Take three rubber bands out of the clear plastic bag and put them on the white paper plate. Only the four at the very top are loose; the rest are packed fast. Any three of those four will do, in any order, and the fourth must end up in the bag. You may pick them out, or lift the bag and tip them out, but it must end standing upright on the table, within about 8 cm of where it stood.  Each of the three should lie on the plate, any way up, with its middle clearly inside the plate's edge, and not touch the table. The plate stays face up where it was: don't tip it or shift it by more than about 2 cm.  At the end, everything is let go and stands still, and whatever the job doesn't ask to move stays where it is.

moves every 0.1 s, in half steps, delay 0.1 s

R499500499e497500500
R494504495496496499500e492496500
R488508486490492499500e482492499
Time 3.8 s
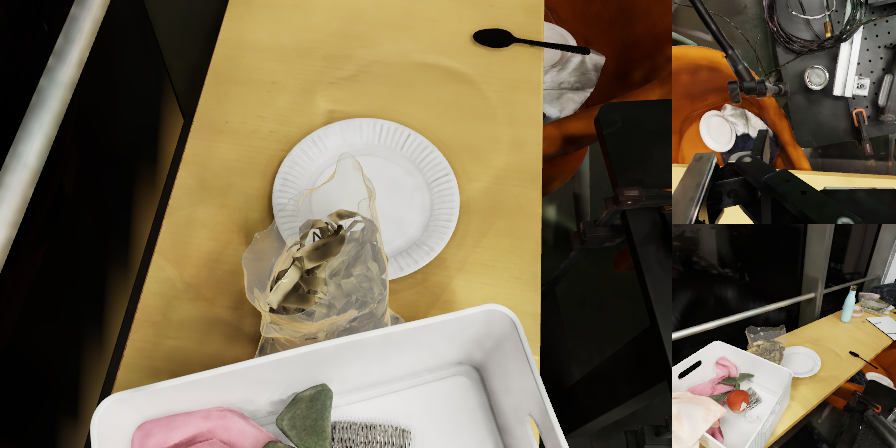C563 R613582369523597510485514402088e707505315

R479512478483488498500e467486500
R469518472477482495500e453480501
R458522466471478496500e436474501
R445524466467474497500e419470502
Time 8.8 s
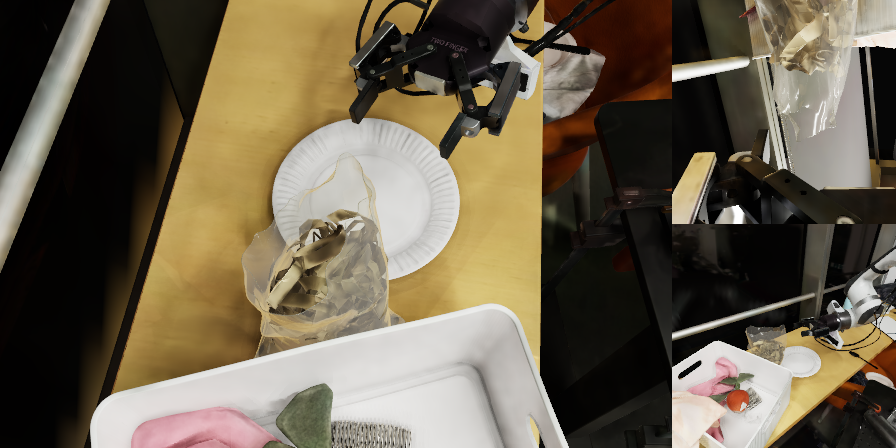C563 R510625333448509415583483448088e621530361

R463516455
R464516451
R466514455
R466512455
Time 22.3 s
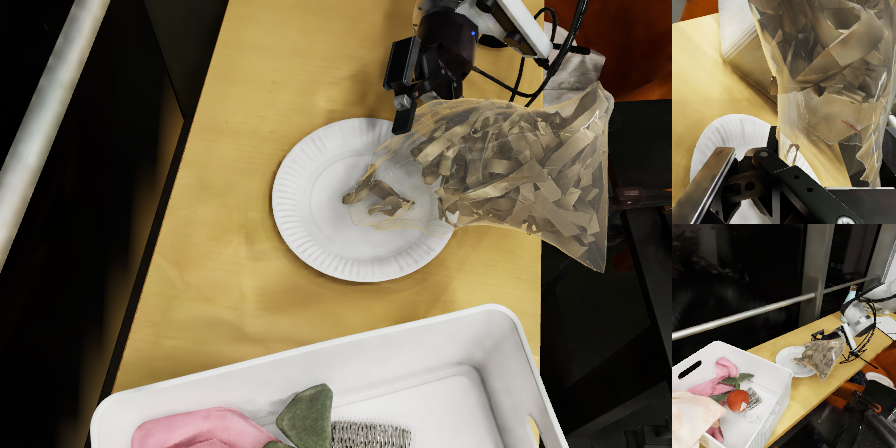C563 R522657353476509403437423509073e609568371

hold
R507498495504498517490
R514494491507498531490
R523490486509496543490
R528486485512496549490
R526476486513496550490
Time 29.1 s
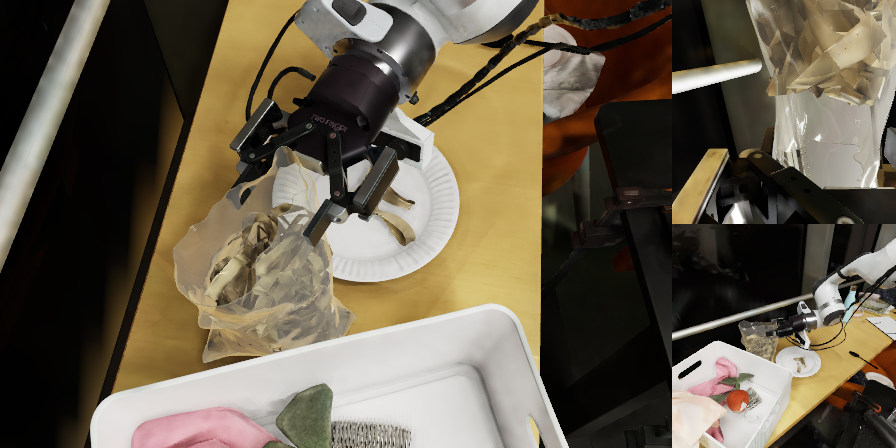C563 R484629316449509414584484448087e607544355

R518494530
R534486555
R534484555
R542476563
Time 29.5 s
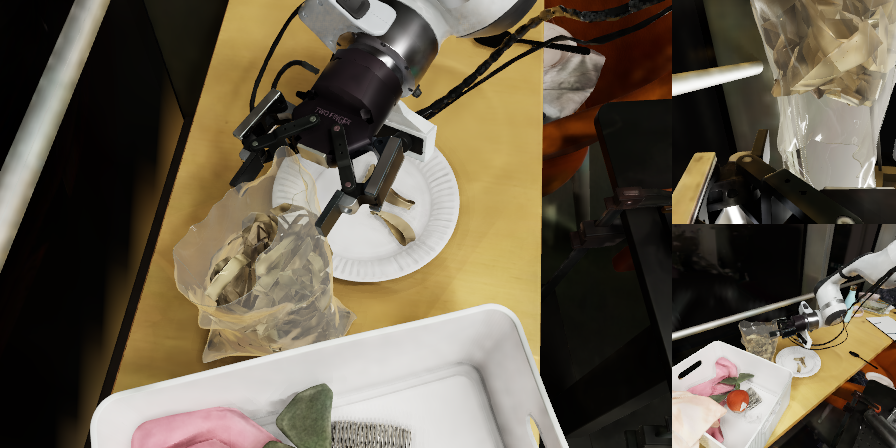C563 R486629321449509415584484448088e608544357

R546474559
R548472552
R540472534
R538472527
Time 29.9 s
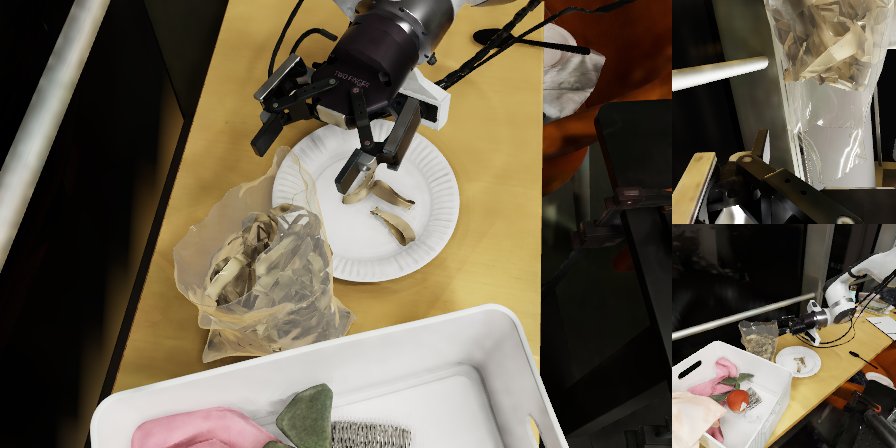C563 R490628330448508415584484448088e611543361

R535474521
R535476521
R532476521
R531476520
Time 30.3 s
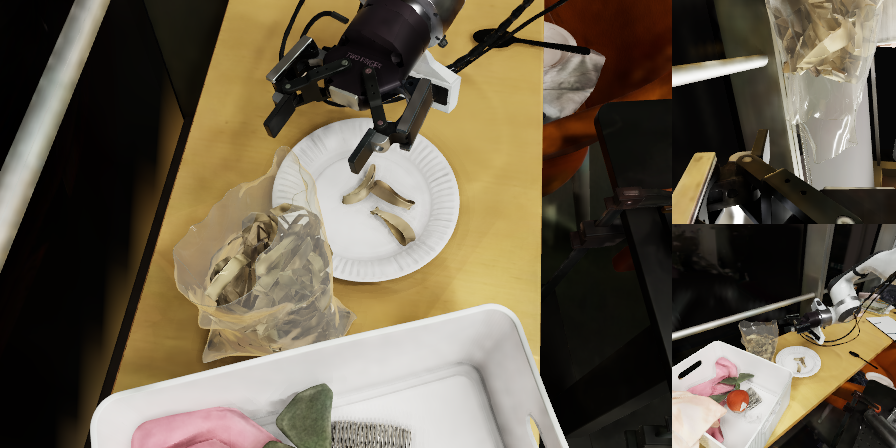C563 R492627333448508415584485448088e613541362

R529478516
R528478514
R528478514
R526478513
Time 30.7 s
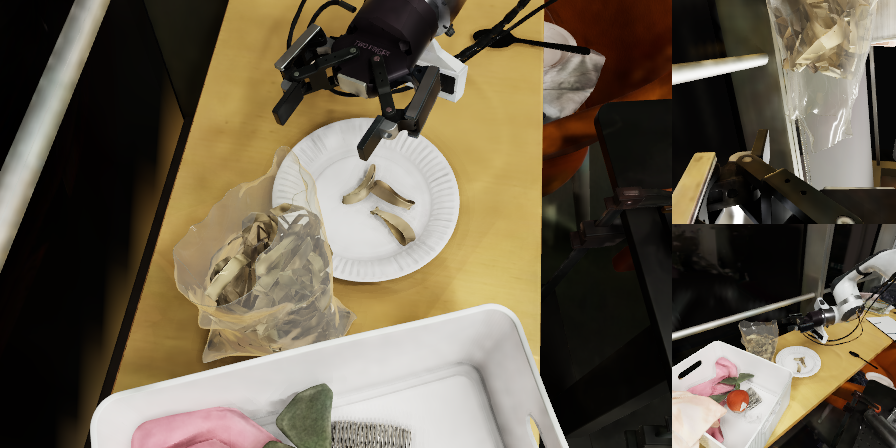C563 R494626336448508415584485448088e614541363

R524478509
R520480505
R518480501
R517482499
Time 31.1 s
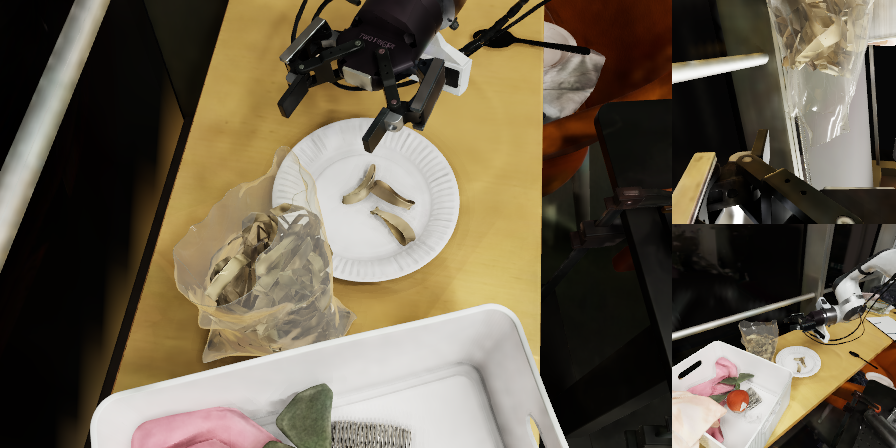C563 R495626337448508415584485448088e614540363

R517482499
R517482499
R514482499
R508486500
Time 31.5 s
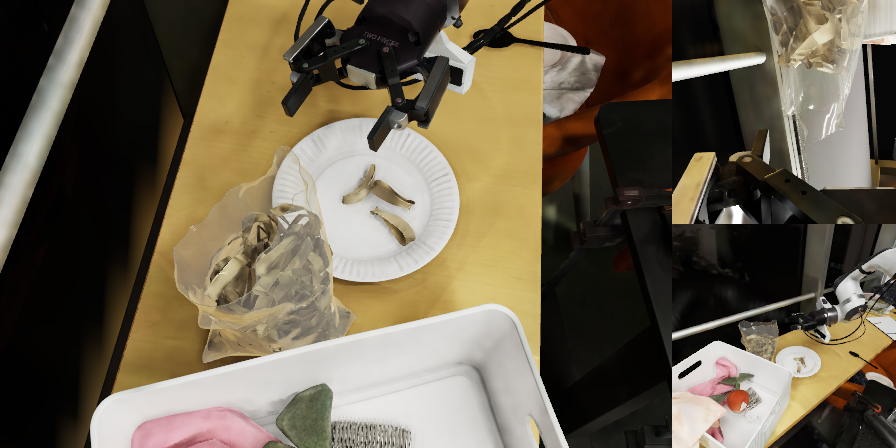C563 R497624337449508414584484448088e615539363

R504492498
hold
R497502497
R494504500
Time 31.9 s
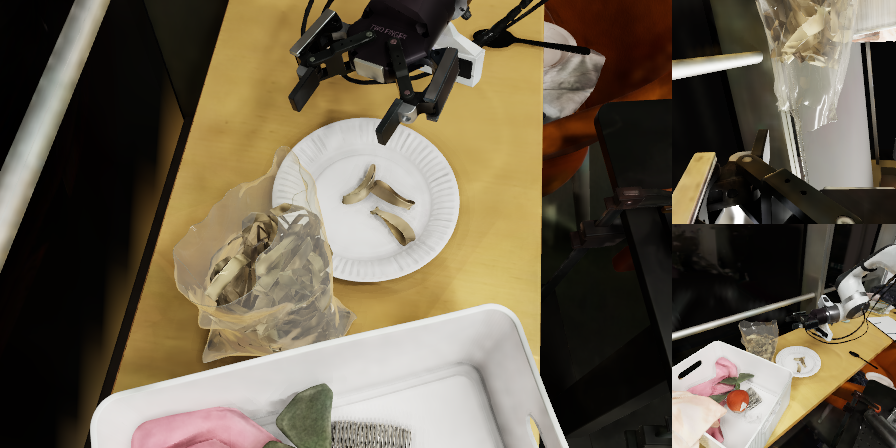C563 R498623337449509414584483449088e616537362

R493504499
R492502500
R493502502
R493502502
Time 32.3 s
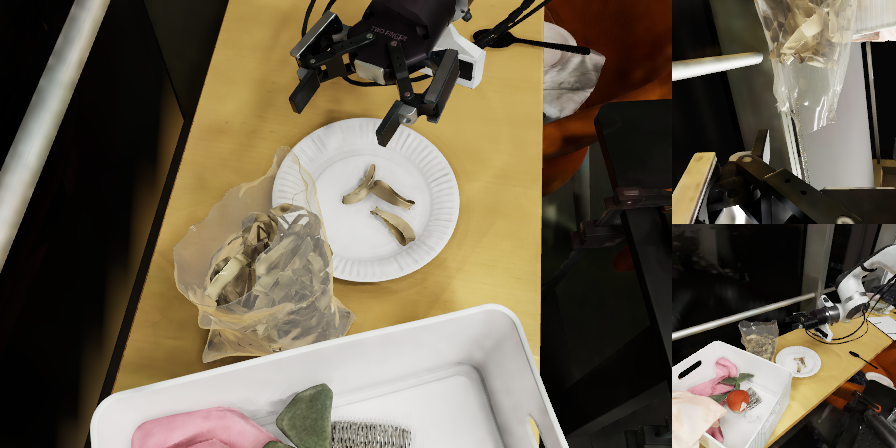C563 R498623337449509414584482448088e616537362

R494502503
R494502503
R496502502
R496502502
R496502502
R496502502
R496502502
R496502502
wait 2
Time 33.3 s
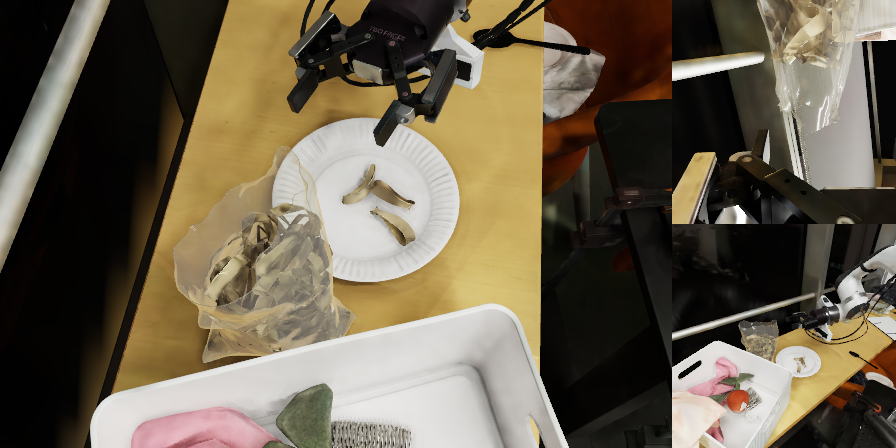C563 R497623337449508415584482448088e615537362

hold
hold
hold
hold
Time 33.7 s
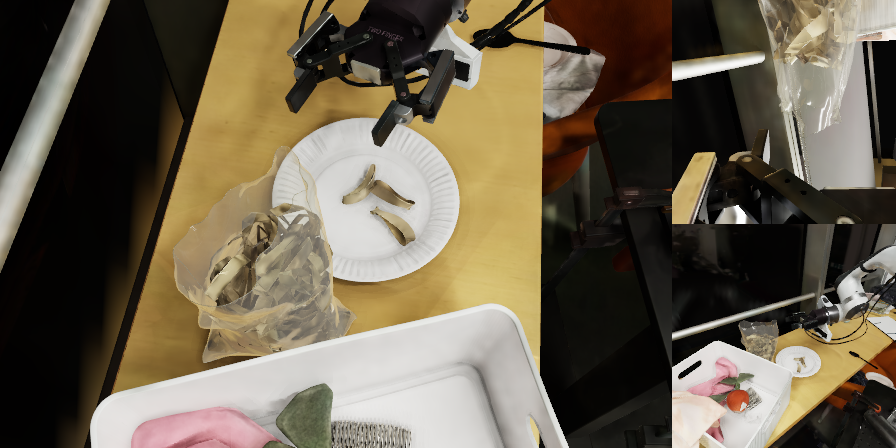C563 R497623337449508415584482448088e615538362

done
